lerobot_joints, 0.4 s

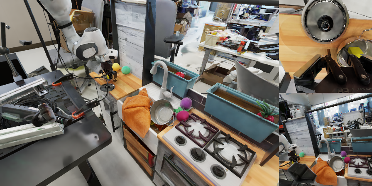R joints 29 61 -6 -105 26 181 -5, 603 206 134, 26 3 -97, -10 99 0, 38. Camera 238 -545 633, 50 63 -60, 79 -62 1
{"j1.pos": 29.1, "j2.pos": 60.7, "j3.pos": -5.9, "j4.pos": -105.3, "j5.pos": 26.2, "j6.pos": 180.6, "j7.pos": -5.1, "grip.pos": 43}

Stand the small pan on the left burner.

{"j1.pos": 29.2, "j2.pos": 60.7, "j3.pos": -6.0, "j4.pos": -105.4, "j5.pos": 26.2, "j6.pos": 180.6, "j7.pos": -5.1, "grip.pos": 0}
